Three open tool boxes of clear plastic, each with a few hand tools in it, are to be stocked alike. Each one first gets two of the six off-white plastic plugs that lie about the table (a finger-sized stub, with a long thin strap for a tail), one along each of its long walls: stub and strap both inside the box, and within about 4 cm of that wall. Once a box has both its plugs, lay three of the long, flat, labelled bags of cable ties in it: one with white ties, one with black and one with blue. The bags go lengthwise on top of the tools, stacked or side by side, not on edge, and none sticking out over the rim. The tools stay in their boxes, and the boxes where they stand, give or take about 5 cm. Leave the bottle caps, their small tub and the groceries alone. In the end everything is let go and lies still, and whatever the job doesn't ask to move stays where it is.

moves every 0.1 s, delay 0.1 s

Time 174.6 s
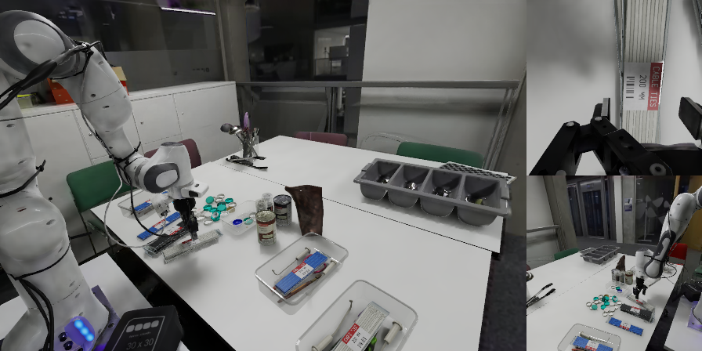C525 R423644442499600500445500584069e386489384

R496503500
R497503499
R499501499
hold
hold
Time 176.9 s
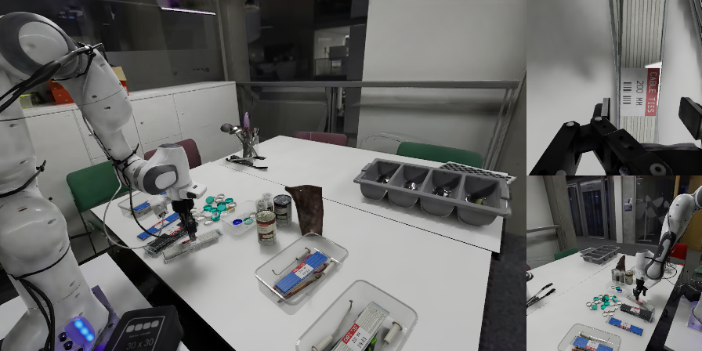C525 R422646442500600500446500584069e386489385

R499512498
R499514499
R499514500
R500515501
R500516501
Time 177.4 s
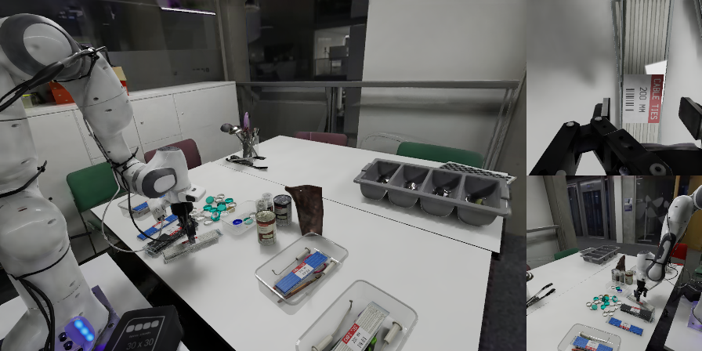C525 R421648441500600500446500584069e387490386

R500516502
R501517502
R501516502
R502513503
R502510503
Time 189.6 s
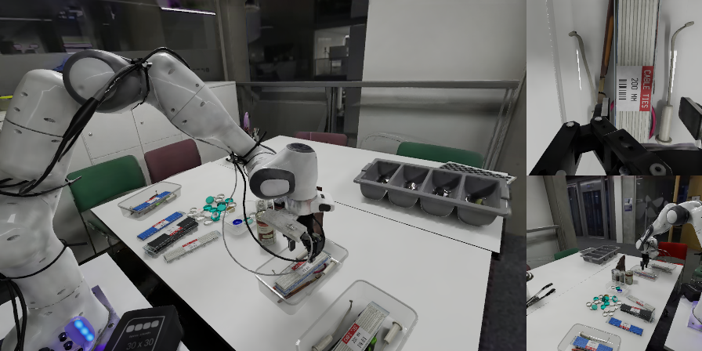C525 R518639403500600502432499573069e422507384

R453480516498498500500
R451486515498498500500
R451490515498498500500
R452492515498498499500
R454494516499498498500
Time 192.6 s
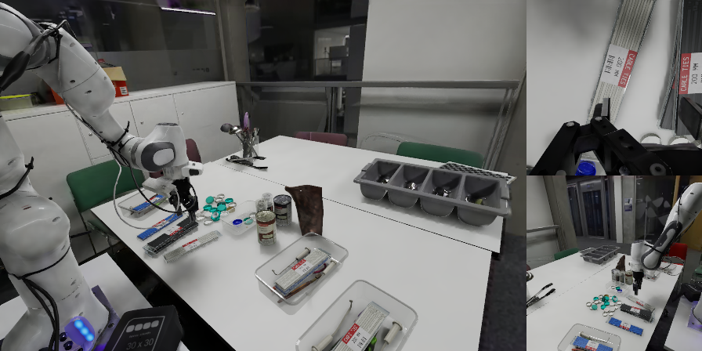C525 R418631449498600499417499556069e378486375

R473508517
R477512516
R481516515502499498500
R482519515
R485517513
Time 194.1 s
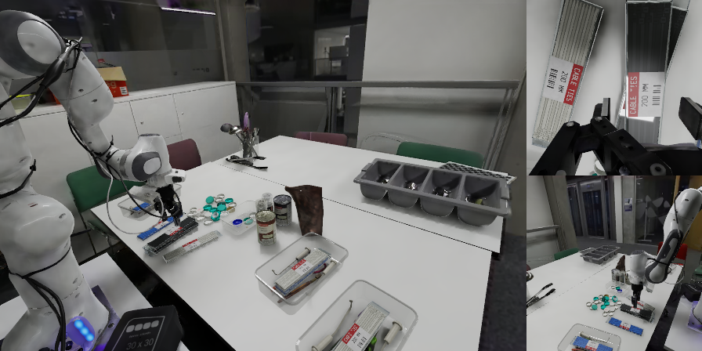C525 R401640456500600499415500553069e379488384

R499507510
R499506511
R499505511
R499505511
R499505509
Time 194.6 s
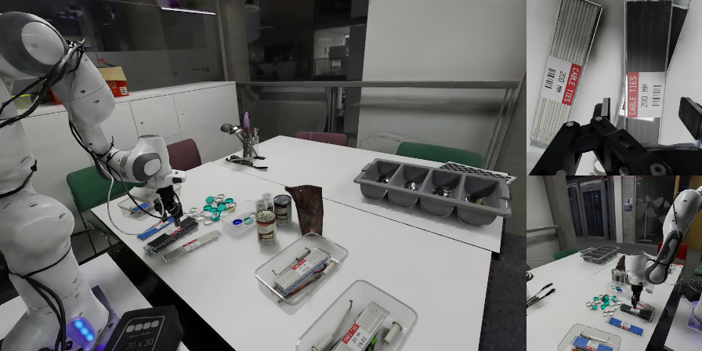C525 R401641456500600500415500553069e379488385

R499504506
R500503503
hold
hold
hold
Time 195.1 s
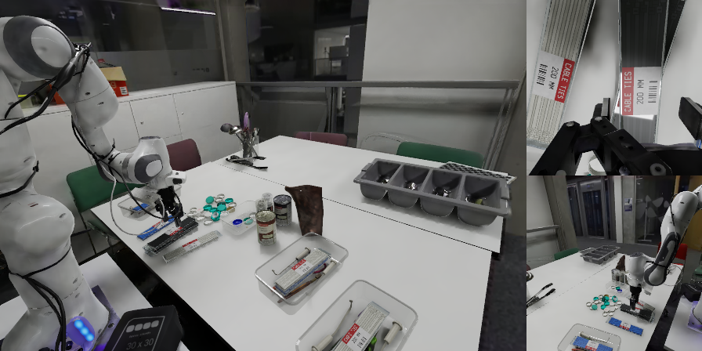C525 R401642458500600500415500553069e380489388

R500498499
R500498499
R500498499
R500498499
R500498499
R500498499
R500498499
R500498499
R500498499
R500499499
hold
R500500498
R500500498
R499503497
R499506497
R498509497
R498511497500499500500
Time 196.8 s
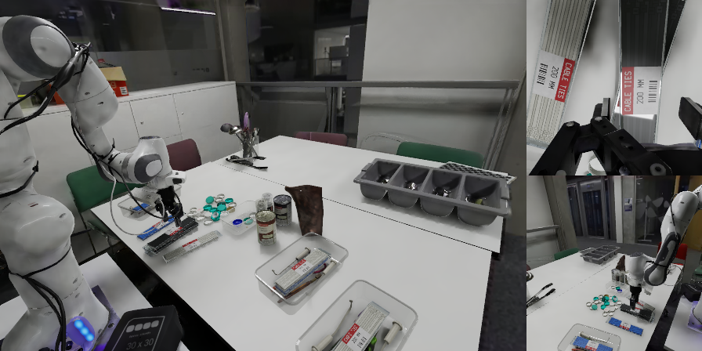C525 R401642458500600500415500553069e380489387

R498513498
R498515499
R498515500
R499516501
R499516502
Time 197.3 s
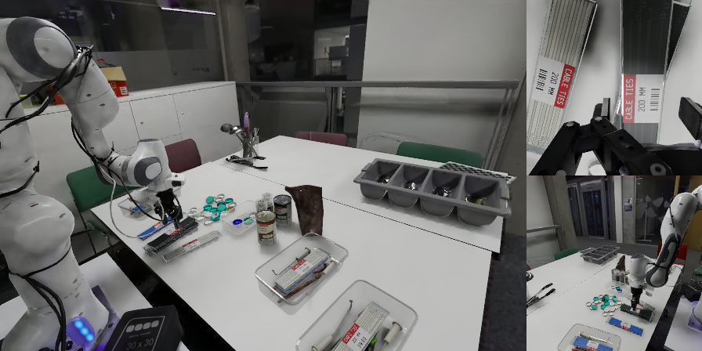C525 R400644457501600500414500552069e381490389

R500517502
R500517502
R501518503
R501515503
R502512503
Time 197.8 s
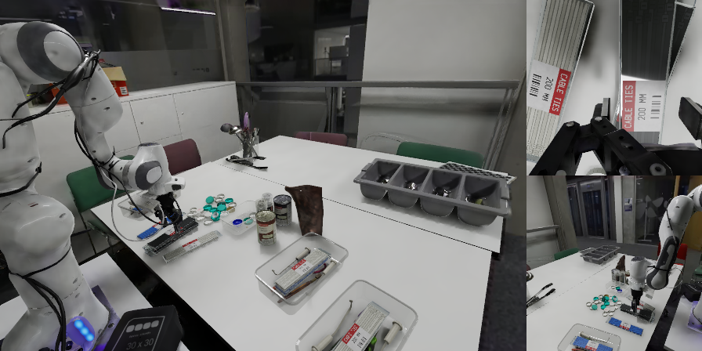C525 R399648457500600500414500552069e382491391

R502509504
R502507504
R503507504
R503507504
R502506504
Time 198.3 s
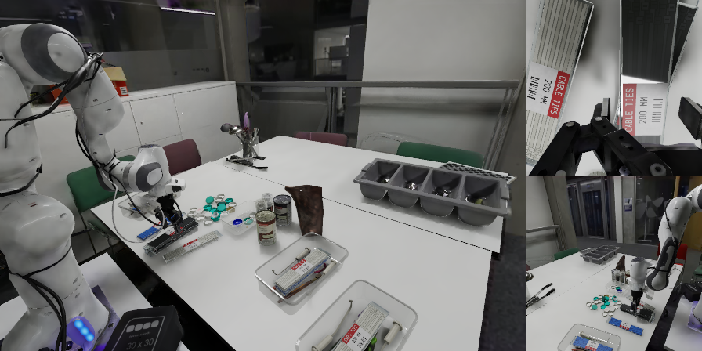C525 R400649457500600500414500552069e383492393

R501505504
R501503503
R501501502
hold
hold
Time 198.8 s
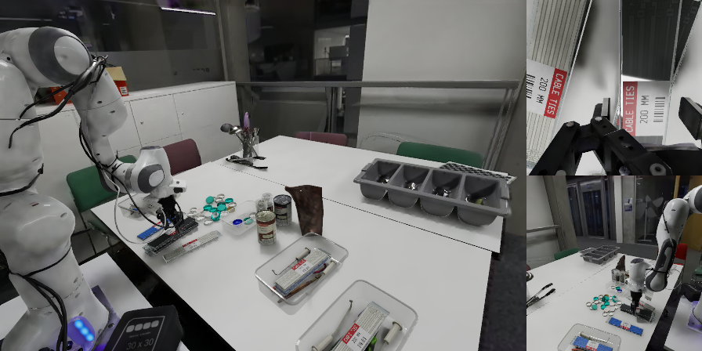C525 R400651458500600500415500552069e384493395

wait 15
R499500498
R499500498
R499500498
hold
hold
hold
hold
R500500500500499500460
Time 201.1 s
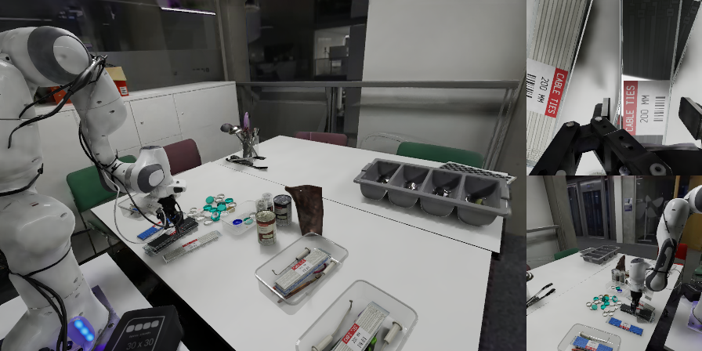C525 R400650458500600500415500552069e384493394

R500500500500499500460
R500500500500500500460
R500500500500500500460
R500500500500500500460
R500500500500500500460
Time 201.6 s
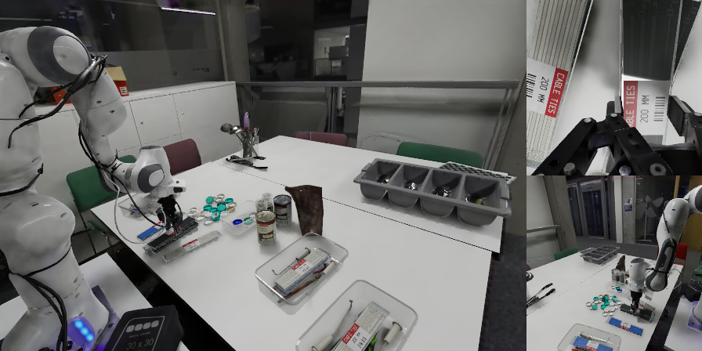C525 R400650457500600500414500552048e383492394

R499484501500500500460
R499468501
R494457509
R490450516500500501490
R483456525
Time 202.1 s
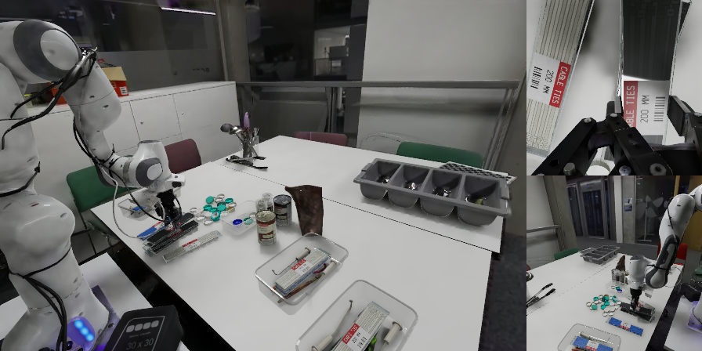C525 R399644459501600500414501551048e381490390

R479464533
R475474539500500502490
R471483543
R469489545
R469494547
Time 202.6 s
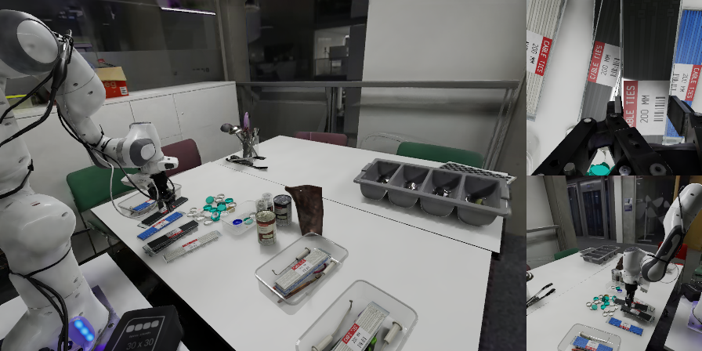C525 R393631469502600501413501549048e376488384

R470499549499501502490
R471503551
R472505551
R472507552498500502490
R472508552
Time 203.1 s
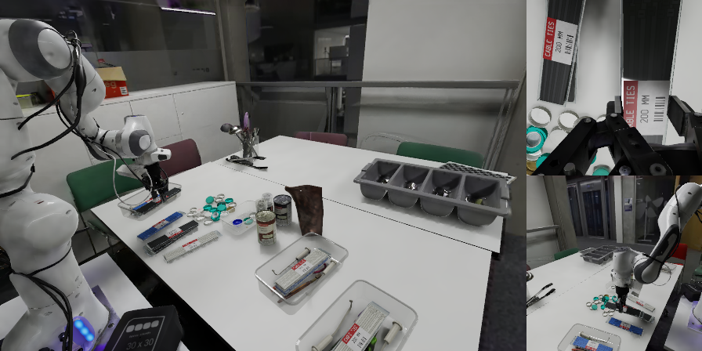C525 R382627483502600502412501548048e376490390

R472509552
R472509552
R471510552
R471511553498500501490
R471512553
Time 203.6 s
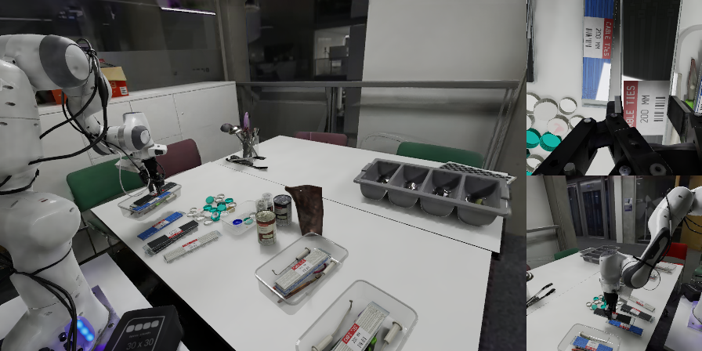C525 R372627499501600501412500547048e376495401

R471514553
R471515553
R471518552
R471521552498500501490
R473527549
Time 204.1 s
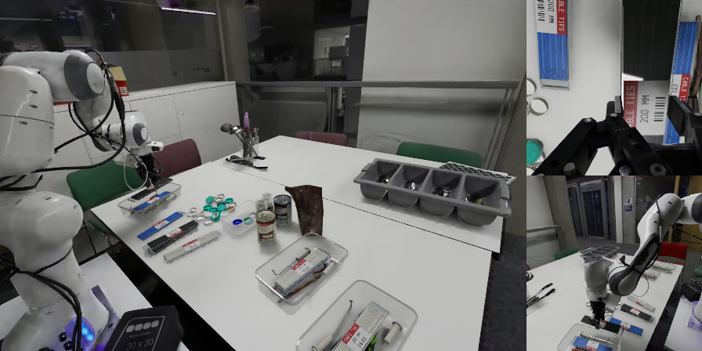C525 R362629514501600501411500546048e375503412

R476530545
R482529536
R489531527
R494531519
R496530514
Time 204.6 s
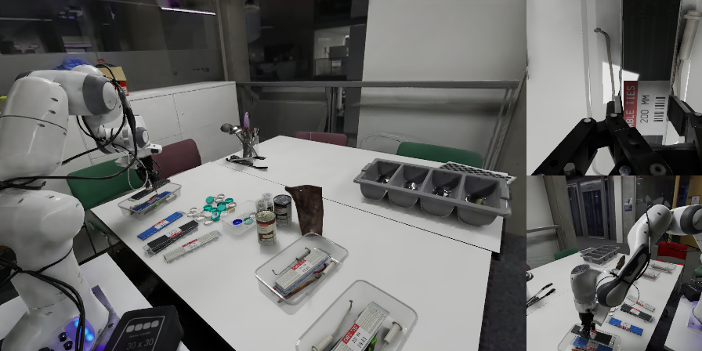C525 R355635525500600501411499545048e374513421

R496527512
R496522511
R496520511
R496519510
R497517510
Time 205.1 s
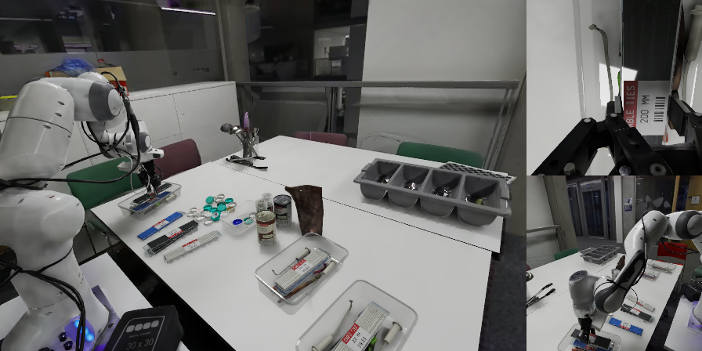C525 R355641526500600499411500545048e374517425

R497517510
R497517510
R496517510
R496518510
R496516510
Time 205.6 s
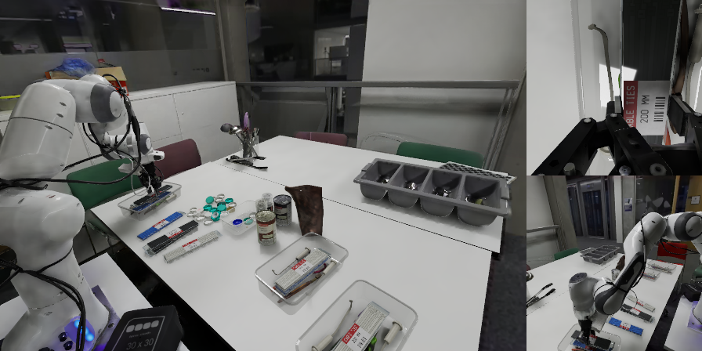C525 R355643526500600498411501545048e374518426

R496514510
R497512510
R497511510
R497510508
R498508506
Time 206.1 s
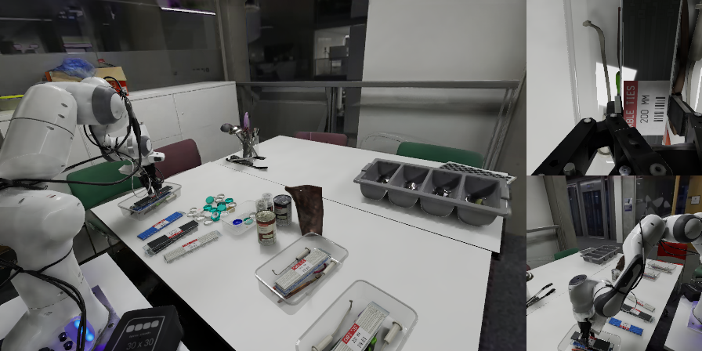C525 R355646527500600499411500546048e373520427

R499504503
hold
R501498500
R501497499
R500498498
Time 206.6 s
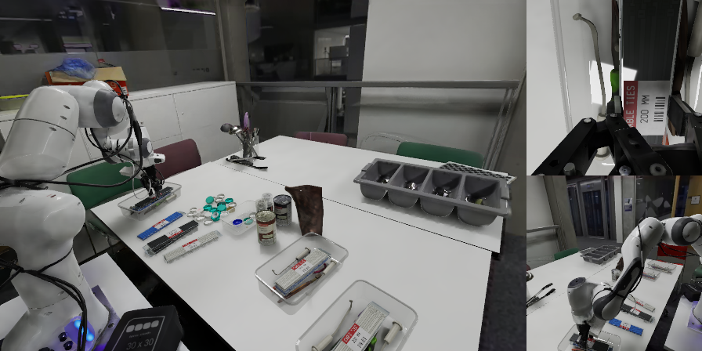C525 R354648529500600500411500546048e373522428

R500498498
R500499497
R500499497
R500499497
R500499497
R500499497
R500499497
R500499497
R500499497
R500499497
R500498498
R500498498
R500498499
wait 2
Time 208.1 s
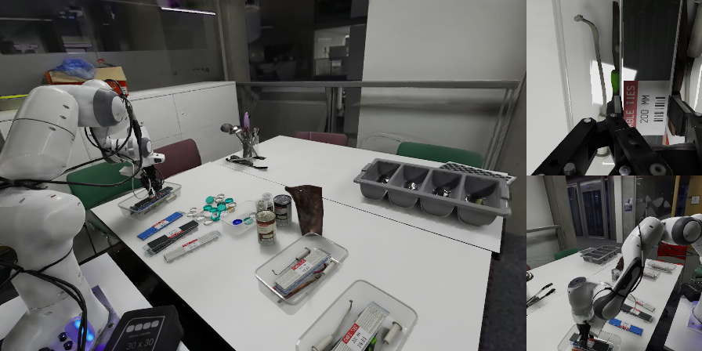C525 R354647529500600500411500546048e373522428

hold
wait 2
R500500500500500500521
R500500500500500500521
R500500500500500500521
R500500500500500500515
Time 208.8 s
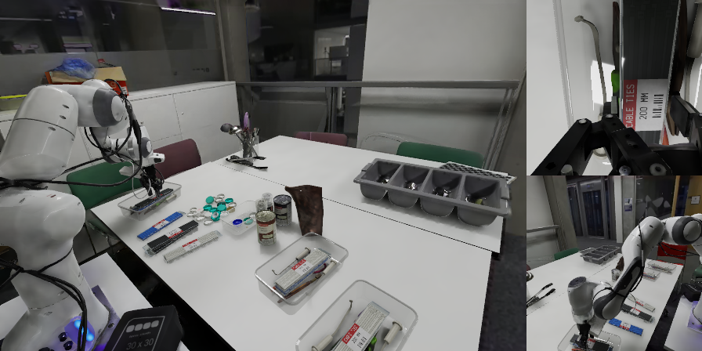C525 R354647529500600500411500546059e373521428

R501487498500500500505
R502473496
R510469484500502500500
R516469473
R522477461499504501500
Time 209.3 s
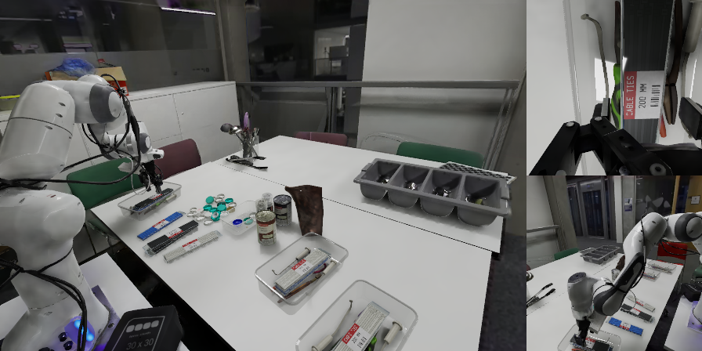C525 R356641528501600501412501547069e373517425

R524485455499505502500
R524490453500505502500
R522493454501505503500
R521495454501505503500
R521495455501506503500
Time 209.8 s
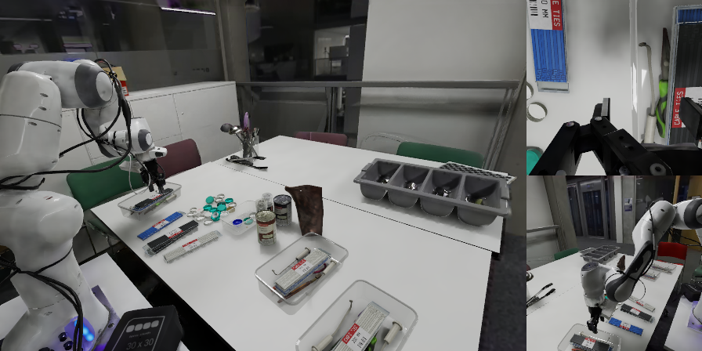C525 R367636513503600499414503551069e376506415

R521495456502506503500
R522496457502505503500
R522496458502505503500
R523496458502505503500
R524496460503505503500
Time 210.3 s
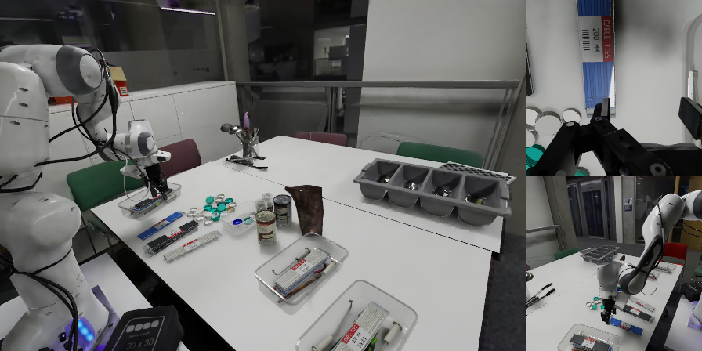C525 R376636497503600497418504557069e378498405

R525496460503505503500
R525497460503504503500
R525498461503504502500
R525499462503504502500
R525500463503504502500
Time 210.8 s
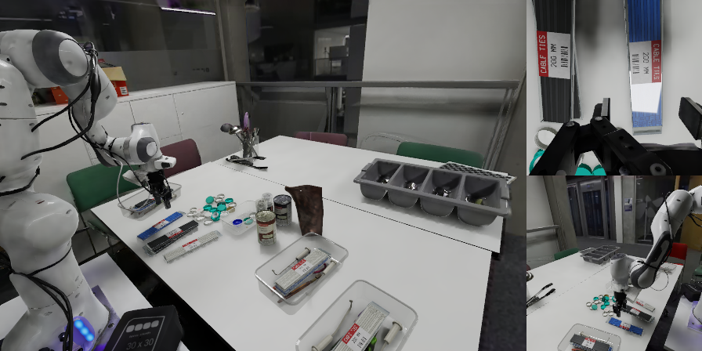C525 R386636481502600497422503562069e379493396

R525501463503504502500
R525503464503504502500
R518501476504503502500
R516503481504502501500
R514505485504502501500
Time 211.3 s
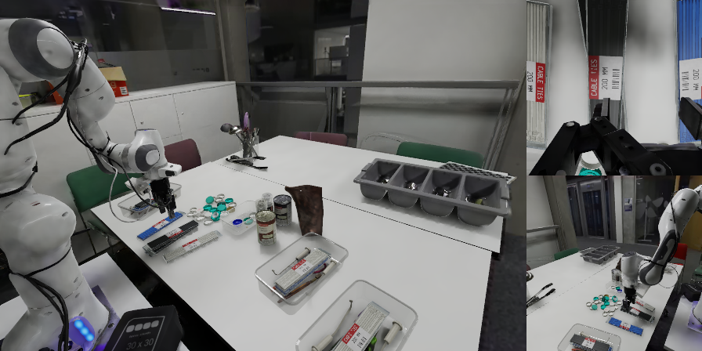C525 R395638466501600497425503567069e379490389

R514506486503502501500
R512505491503501501500
R511506495503501501500
R509506498503501501500
R508507500503500501500
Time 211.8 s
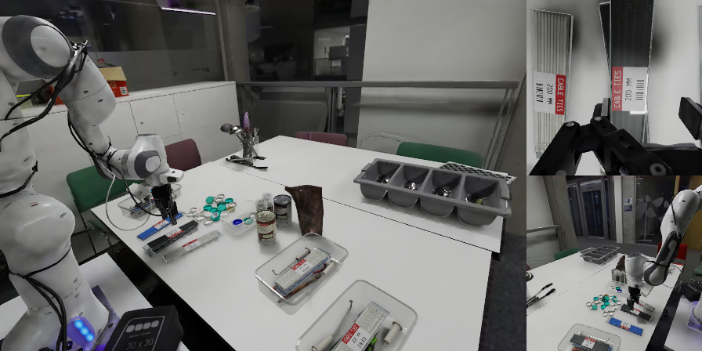C525 R398641459501600497427503568069e380489387

R508508501503500501500
R508509502503500501500
R508509503503500501500
R507510505
R507511506
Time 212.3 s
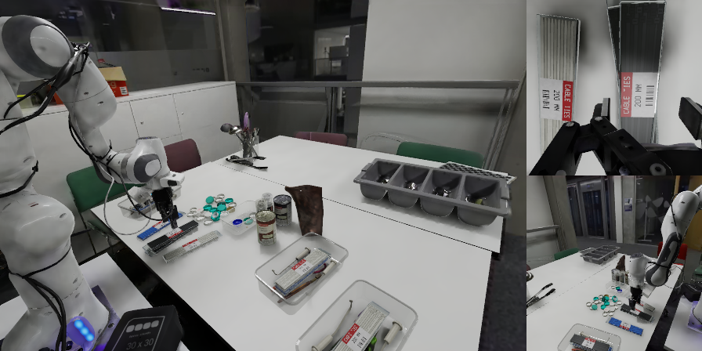C525 R399643457501600498428502569069e380489387

R506510507
R506508508
R506506509
R506504509
R506504509
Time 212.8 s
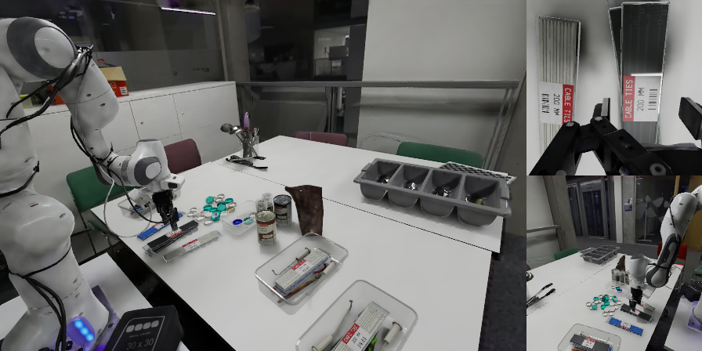C525 R399644456501600498428502569069e381490389

R505504508
R503503507
R501502506
R500501504
R500500502
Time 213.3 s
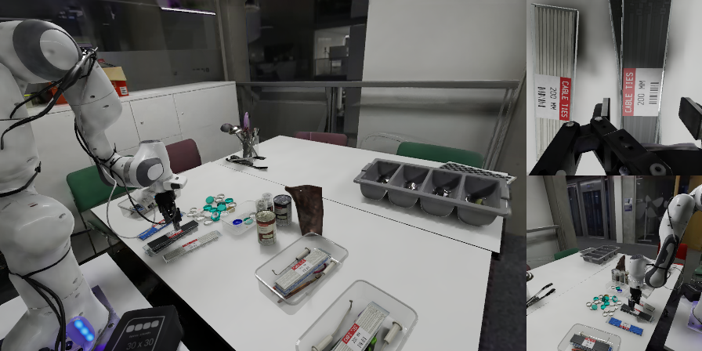C525 R401646458501600500427500569069e382491390

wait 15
R499502499
R498505498
R498507497
R497510497
R497512498
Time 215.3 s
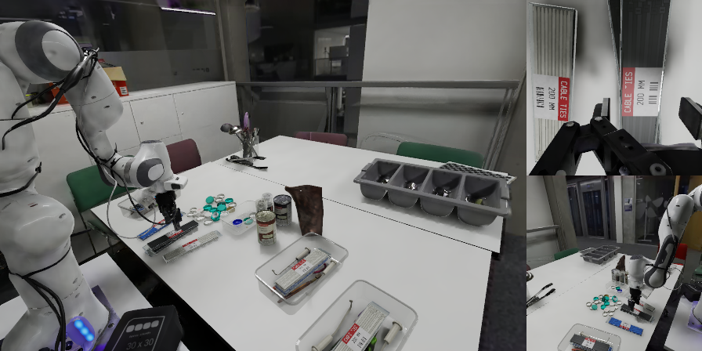C525 R401646458500600500427500569069e382491391

R497514499
R497514499
R498514500
R499515501
R500515501
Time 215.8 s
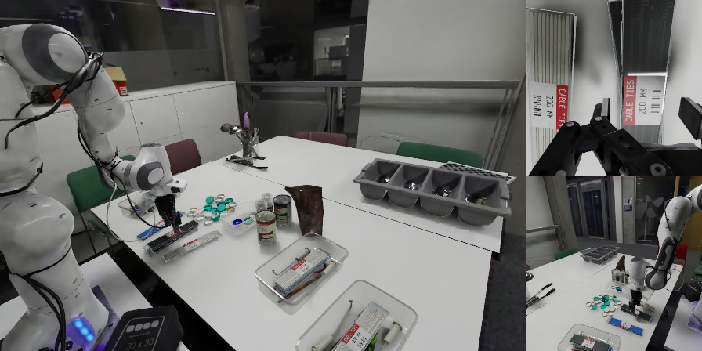C525 R400649457499600500427500569069e383492393

R500515501
R500514502
R501511502
R501508503
R502506503
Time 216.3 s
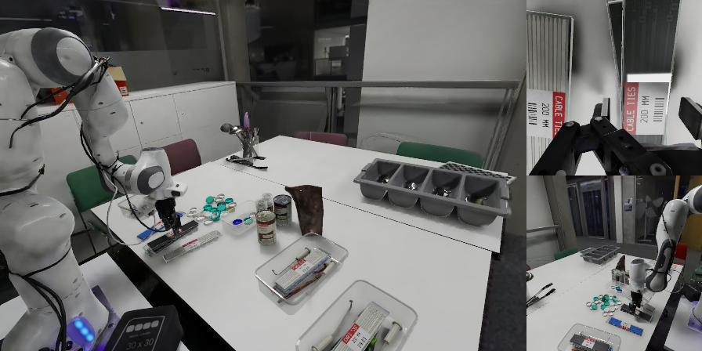C525 R400652457499600500428499569069e384493395

R502505504
R502505504
R501505503
R500504503
R500503503
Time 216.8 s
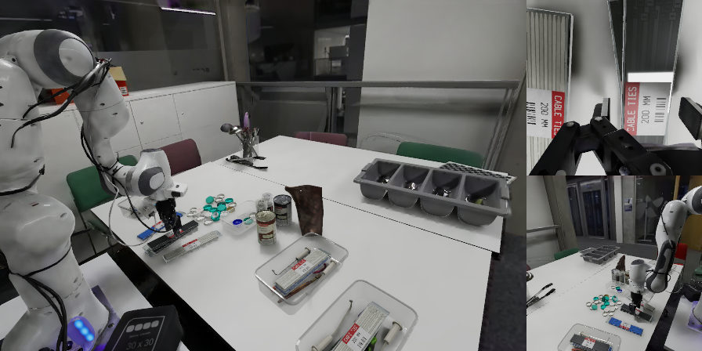C525 R400653457500600500427500569069e385494396

R500501502
hold
hold
hold
hold
R500499499500501500460
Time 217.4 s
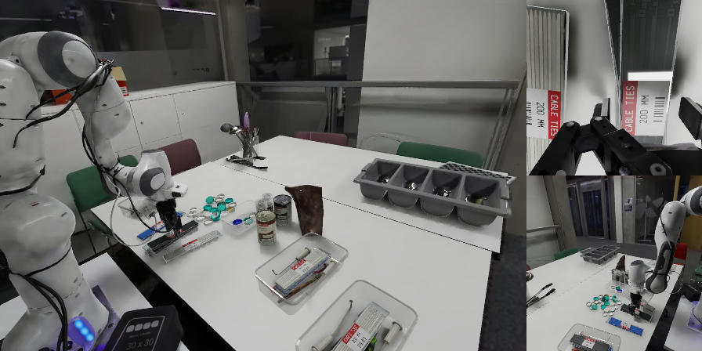C525 R400654458500600500428500569069e385495397

R500499499500501500460
R500499499500501500460
R500499499500500500460
R500499499500500500460
R500498499500500500460
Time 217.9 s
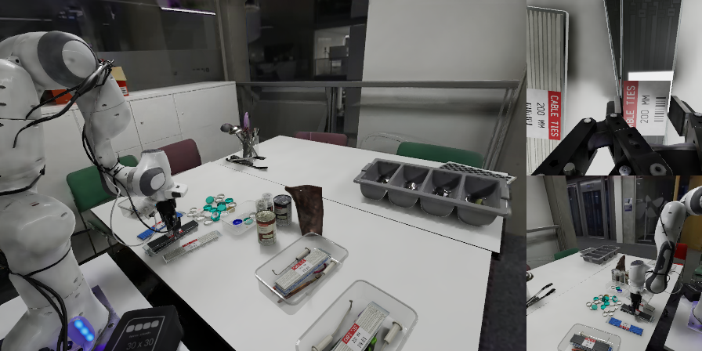C525 R400654458500600500428500569048e385494397

R500483498500500500460
R501467498
R505454490
R508445482
R512448470
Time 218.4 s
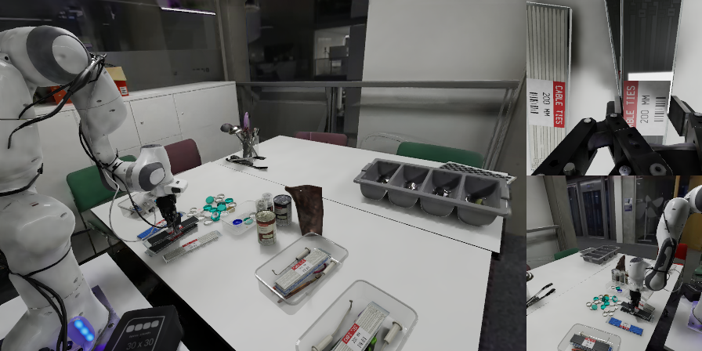C525 R401648458501600500428500570048e383492392

R515454460
R518463454499500501490
R520470452
R523477452
R524481453
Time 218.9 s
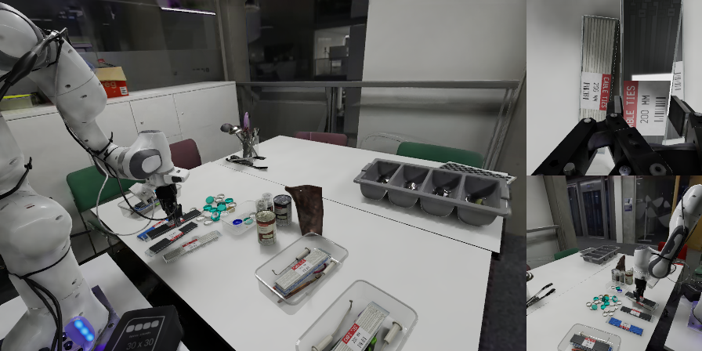C525 R409635447502600500429502571048e376485375

R525484454
R526486456
R527488457501500502490
R528489458
R530491459
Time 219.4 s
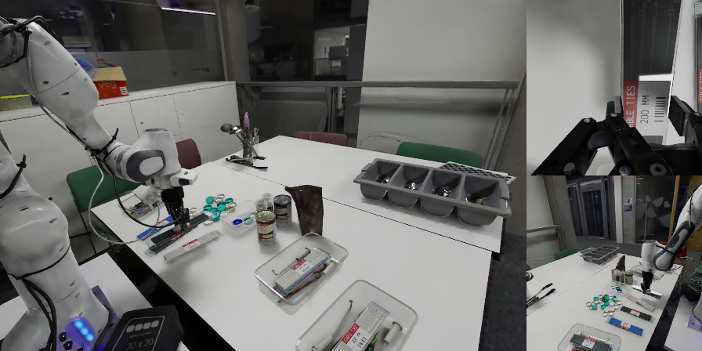C525 R420631432501600500430501572048e374484365

R531493461
R533494462
R535495464
R536496465499499501490
R538496467
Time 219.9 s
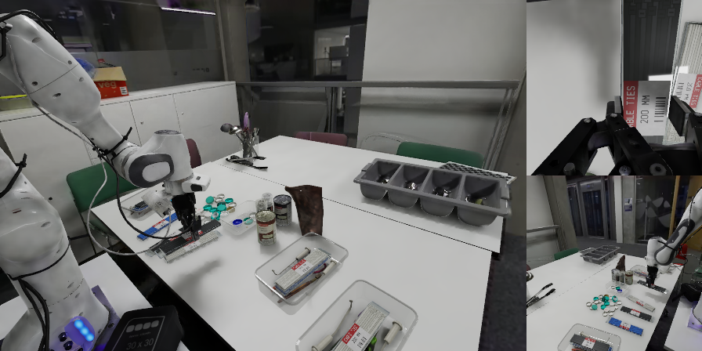C525 R433630420501600501431500573048e374484360

R541496471
R544497473
R546499476
R547501477
R549502479498498501490
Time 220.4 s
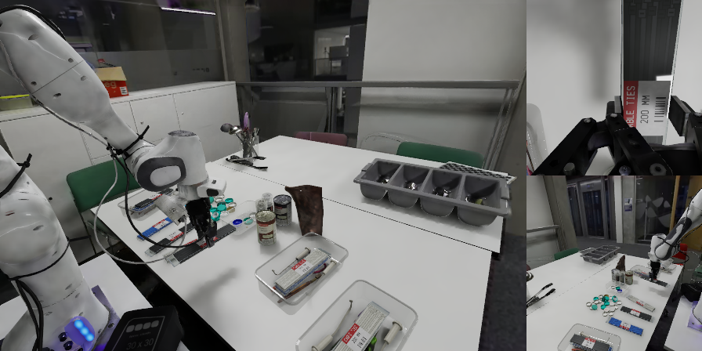C525 R448628410501600502432500573048e377484360

R550502480
R550503483
R550503485498499503490
R551503489499500503490
R551503492500500503490
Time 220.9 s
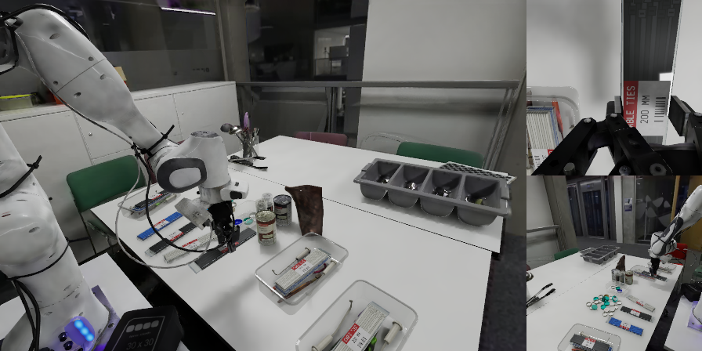C525 R465628402503600500432502573048e385485365

R552503494
R552504495500499503490
R553505498500499503490
R553506500500499503490
R553507502500499503490
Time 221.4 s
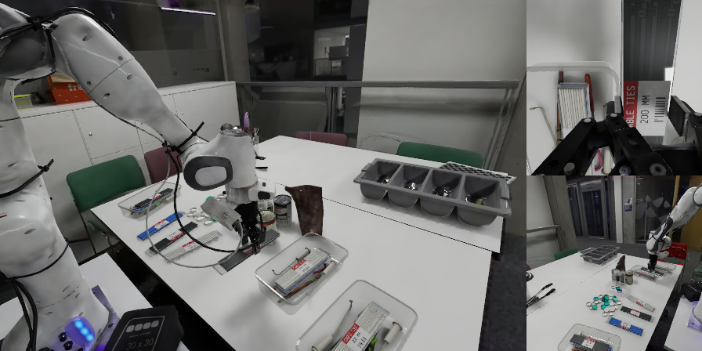C525 R483628399503600499433502574048e396489372

R553508503501499503490
R553509505501499503490
R553510507501499503490
R553513510502499503490
R552515513502499503490
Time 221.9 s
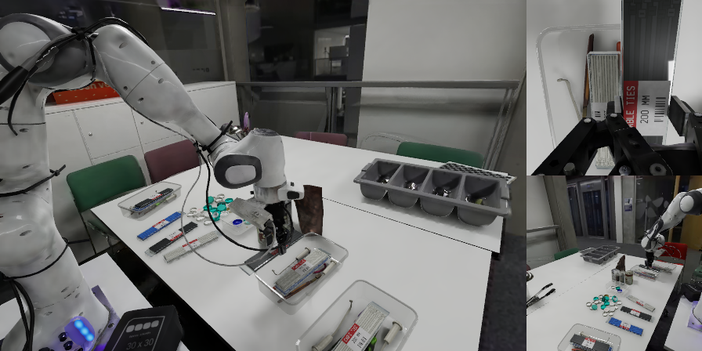C525 R502629399503600498434503575048e407495379

R551519514502499503490
R547522515503499503490
R536519513503499503490
R527522512503499503490
R520523511503499503490
